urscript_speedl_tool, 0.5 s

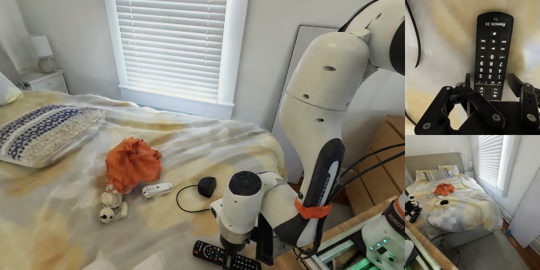R 105 684 329, 0 100 1, -28 1 -96, 68. Camera 712, 2 56 83, 100 -4 0

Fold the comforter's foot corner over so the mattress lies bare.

speedl(in_tool([-0.005, -0.004, -0.087, 0.00, 0.00, 0.02]), a=5)
rq_move(37)
